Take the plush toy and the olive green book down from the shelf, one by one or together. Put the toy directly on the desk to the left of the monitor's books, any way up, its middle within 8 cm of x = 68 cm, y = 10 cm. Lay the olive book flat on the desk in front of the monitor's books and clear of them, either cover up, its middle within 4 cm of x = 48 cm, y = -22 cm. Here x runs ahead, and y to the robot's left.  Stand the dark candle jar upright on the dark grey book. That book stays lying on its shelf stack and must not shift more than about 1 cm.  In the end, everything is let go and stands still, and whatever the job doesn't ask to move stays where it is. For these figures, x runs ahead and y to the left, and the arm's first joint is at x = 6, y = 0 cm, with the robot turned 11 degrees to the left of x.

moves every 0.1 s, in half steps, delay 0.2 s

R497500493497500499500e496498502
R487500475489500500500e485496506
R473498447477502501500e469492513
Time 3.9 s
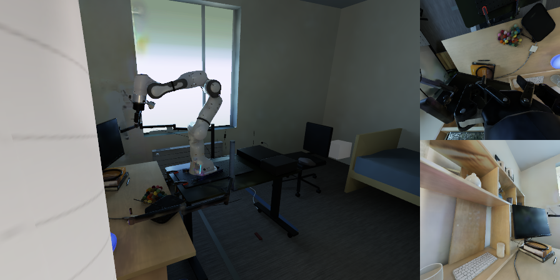C517 R373580589481598502517506402088e501514622

R453496411461504501500e446486521
R432492383450508500500e422482525
R412486362440512498500e396478521
R393482348434520494500e377478512
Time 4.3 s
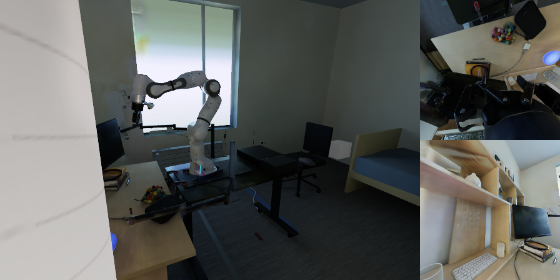C517 R369580579480597488517491402088e497513624

R375480341431528493500e361478497
R358482343432536490500e353482477
R345486349437544490500e351486453
R333490361441552490500e359492430
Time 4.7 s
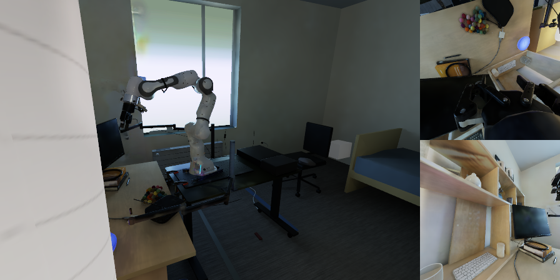C517 R356578557480588457507457410088e482511626

R325490373449560492500e371498408
R323488389455566498500e388504387
R328478404461568501500e409510369
R341464419466570508500e434514358
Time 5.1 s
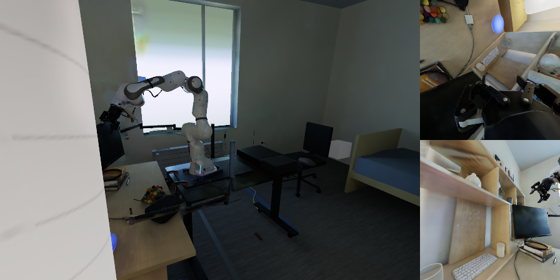C517 R334578537469573439482432429088e464510617

R356442429470570515500e459518354
R377420438471568519500e480522354
R402394444472566525500e504526357
R424356446469566533500e530526357
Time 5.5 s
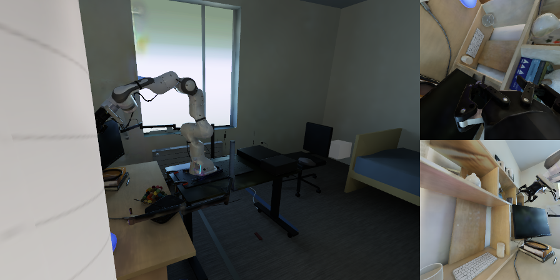C517 R316574527448561441466421449088e457511601

R452324444468564538500e549528361
R483316444471556539500e563528373
R505330452473544533500e564528392
R517354469475536528500e560526413
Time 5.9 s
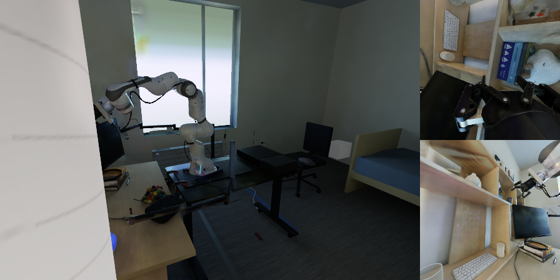C517 R309553517423541452467409475088e460514586

R517382484480528524500e550522435
R514414496486520517500e535516454
R506446504491514510500e520510472
R500468509493508505500
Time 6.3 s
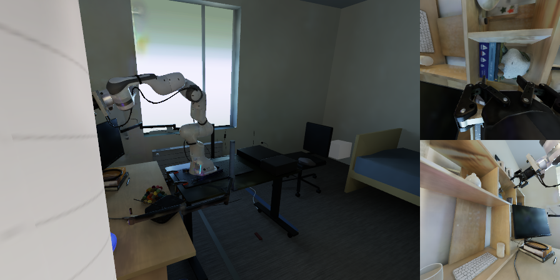C517 R312538513414529458474404486088e466516577

R496480511494506502500
R497482508496504502500e504502494
R497484508496504502500
R498484505
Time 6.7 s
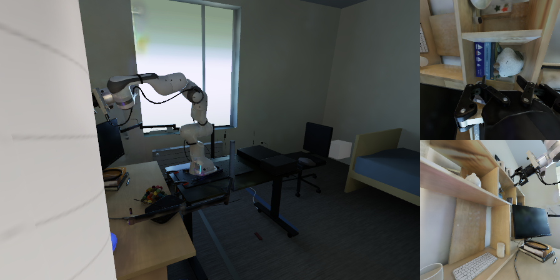C517 R312536514413527460476404488088e468517575

R500488500
R501490497
R501494497
hold
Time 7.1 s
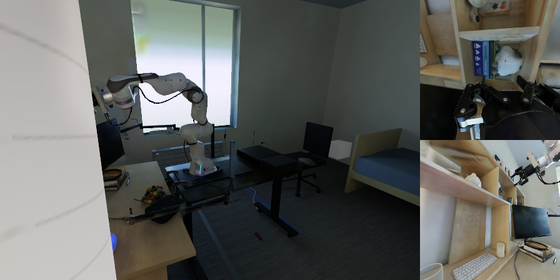C517 R311534514412526460476404489088e468517575

hold
hold
hold
hold
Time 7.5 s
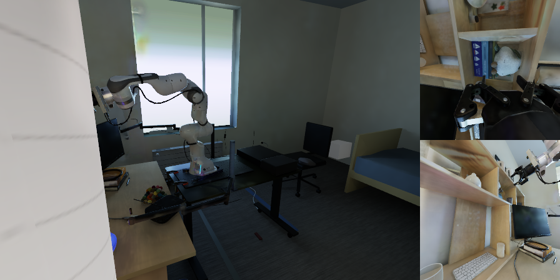C517 R312534514412526461476403489088e468517574

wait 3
R478516485498500501480
R456528469499502503480
R445532463500502504484
R430532458501502506478
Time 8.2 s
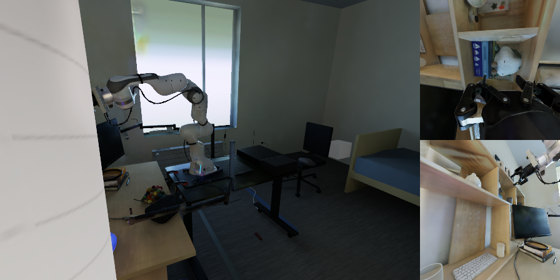C517 R310536512412526460476404490074e467519572

R427534451501502508484
R430530450501500508488
R432526453503500507494
R438520457502498506500
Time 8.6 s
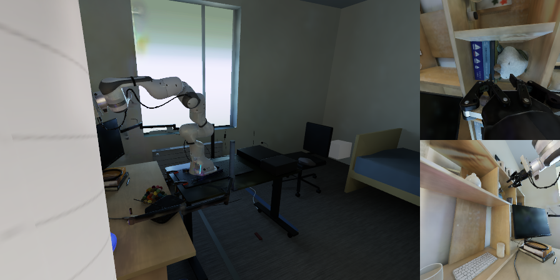C517 R302540508411525462477403492052e461524564

R443514464
R455508472
R459504476
R464502478
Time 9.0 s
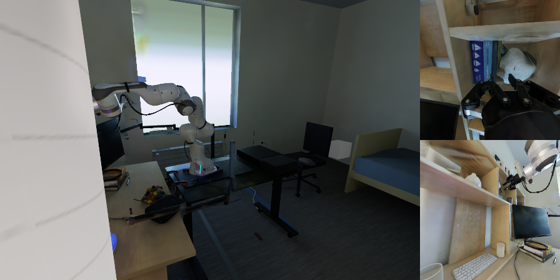C517 R295543504410523463479403490049e456532557

R466502478
R469504479
R470506480
R470508480
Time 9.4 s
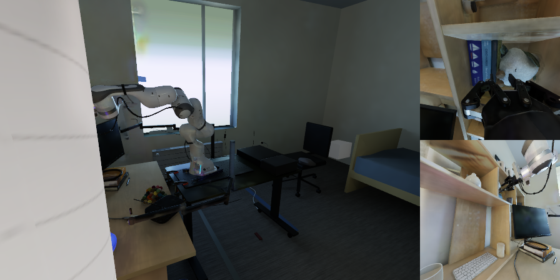C517 R292543502410523462479403491049e453535555

R473508483
R477506486
R482506488
R486504488
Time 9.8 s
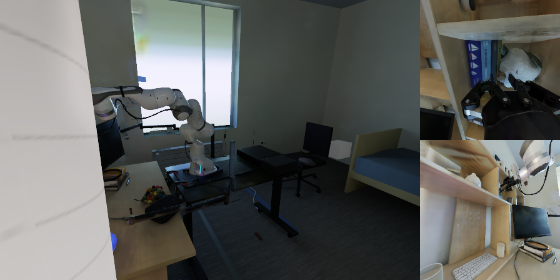C517 R290544501410523463479403491049e451536554

R489504490
R489502490
R489502494
R491502495
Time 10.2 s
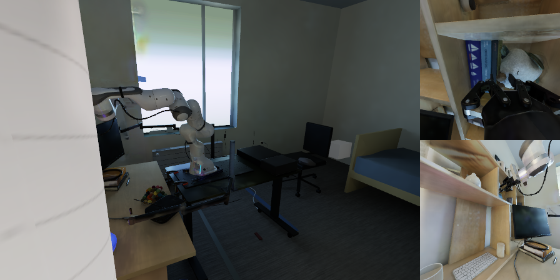C517 R289544500410523462479403491049e450537553

R495502498
hold
hold
hold
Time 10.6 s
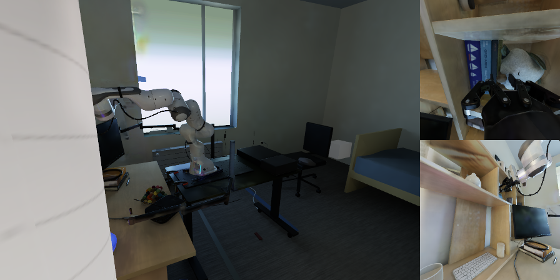C517 R288545500411523461479403491049e449538553

hold
hold
hold
R497500499500502500488
R492502497500502500488
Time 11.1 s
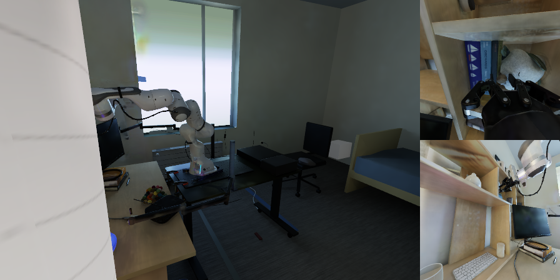C517 R288545500411523461479403491049e449538553

R493502499500502500460
R493502499501500502463
R494500501501500502464
R496498502501500502475
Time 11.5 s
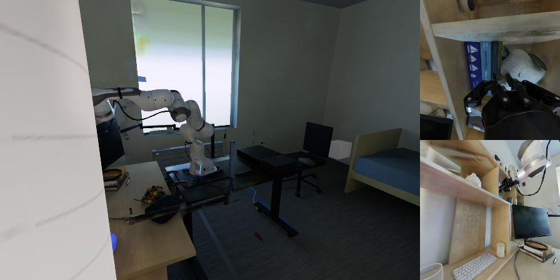C517 R288545499411523461479403492025e449538553

R496498502501500502479
R498498501501500502479
R498498501501500502479
hold
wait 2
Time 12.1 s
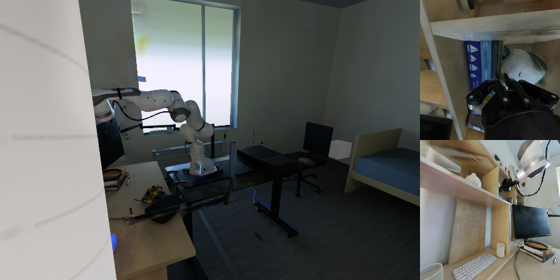C517 R287545499411523461479403492021e448539553

hold
R523490492
R543480484
R560466478
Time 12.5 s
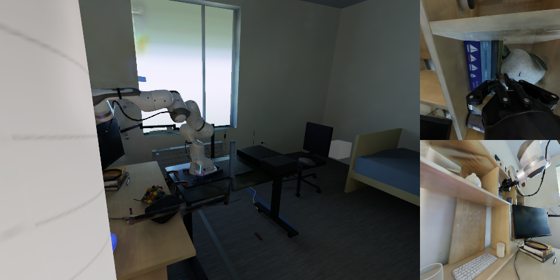C517 R287545499411522461480403491021e449539552

R575454476
R576438489
R573430503497502493490
R574430520499504487490
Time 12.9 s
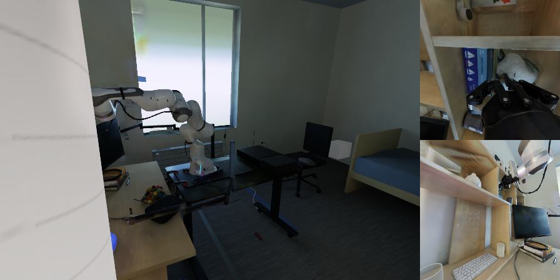C517 R294538493410520461483402489021e453537552

R575436528500502480490
R584450544501504473490
R593458554504504470490
R576474550502506475490
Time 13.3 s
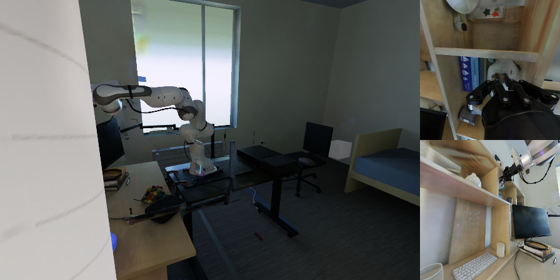C517 R303527493411525461479403487021e463534552

R572506560503506472490
R566544572507506466490
R554556570506508469490
R550566576506508469490
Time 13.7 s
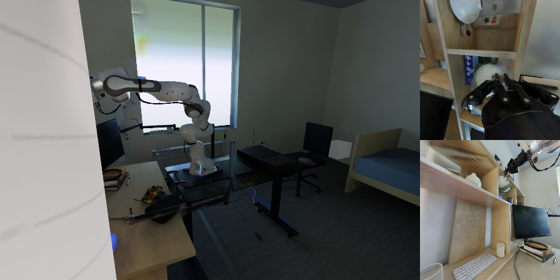C517 R313522498415535462469406483021e474531555

R549574577506508469490
R549582583506508469490
R540566572504508474490
R540570572504508474490
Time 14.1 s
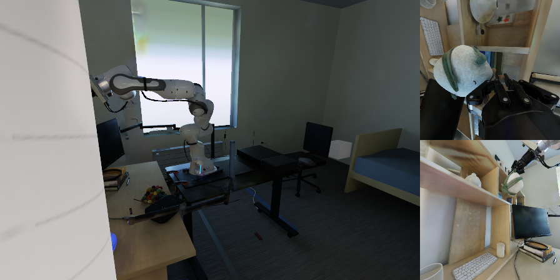C517 R319530505420547464458412478021e480529557

R542574573506508473490
R547584578507508471490
R539566566505508476490
R539572564506508478490
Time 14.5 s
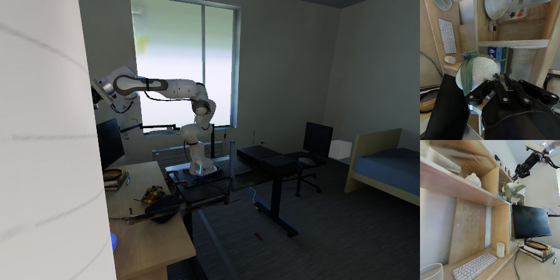C517 R323540514425558467448418475021e484528559

R537578565506508478490
R539590570507508475490
R537600571508508477490
R535604570508506477490
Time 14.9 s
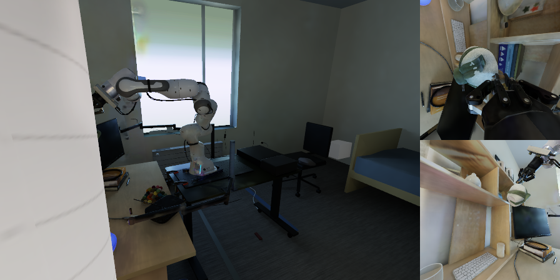C517 R326548518430564469442423474021e486527560

R533606566508506479490
R531608561508504479490
R526610554507504482490
R522614547507502482490
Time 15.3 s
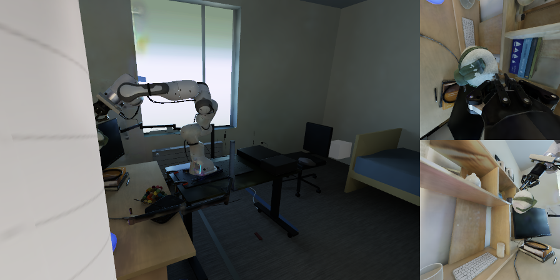C517 R329562525435571473435429472021e488527560

R518588536504502485490
R512586532503502488490
R505588533502502488490
R502600534502502488490
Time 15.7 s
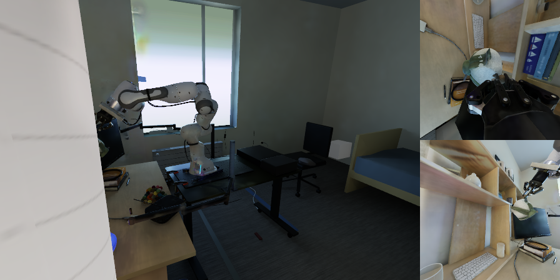C517 R331576529440576476430435469021e487527560

R501584532500502489490
R501586532500502489490
R500588530498502490490
R500600530500502489490
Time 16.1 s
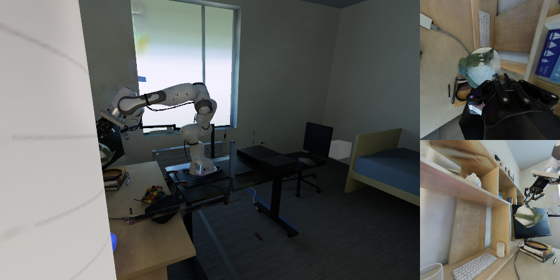C517 R331588532443580478427439468021e484527559

R503582527498502490490
R504584529498502490490
R503586527498502490490
R504598529500502489490
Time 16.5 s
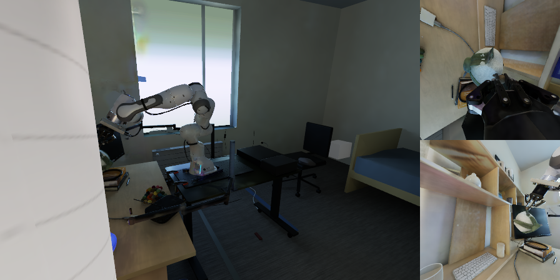C517 R330598534446582480425443467021e480527559

R505582526500502489490
R506584528500502489490
R507584525498502490490
R507596527498502490490
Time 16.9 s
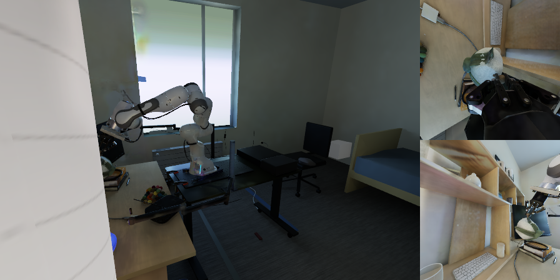C517 R330611537450585481422447467021e474528558

R508576525499502492490
R509578526499502492490
R508580525499500492490
R508586523499500492490
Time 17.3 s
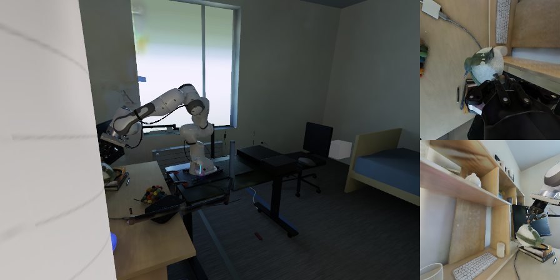C517 R329623539453587483420450466021e469529557

R506592524499502494490
R502592521
R501578517498502496490
R498576516
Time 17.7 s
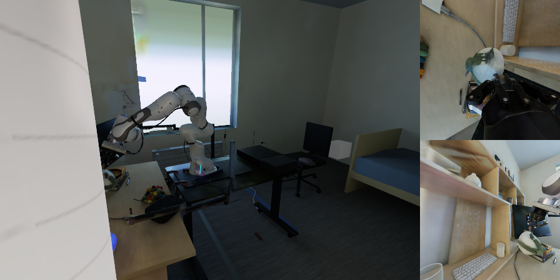C517 R330636541456588483419453466021e463531555

R494572516
R494568516
R494548516
R494540516
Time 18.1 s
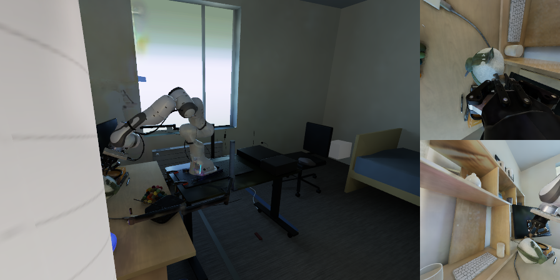C517 R329648541458589481418454467021e457535553

R495534513
R497532512
R497530514
R498526516
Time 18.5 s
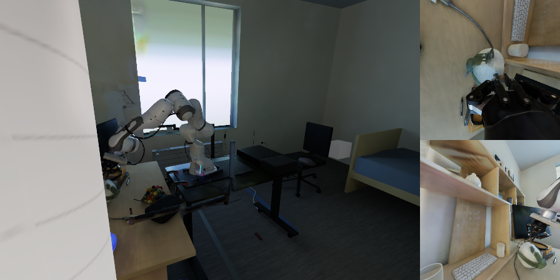C517 R329653542458589481418454466021e454537552

R498522516
R501522517
R503526518
R504526520
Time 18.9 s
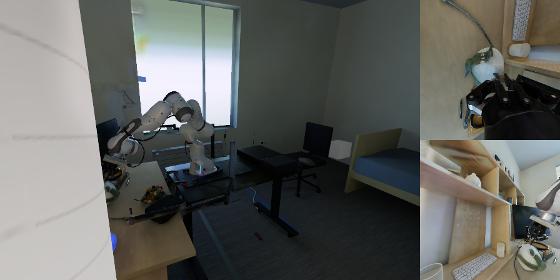C517 R328656541457588481418453467021e452539550

R505520517
R505514517
R505508515
R505506515
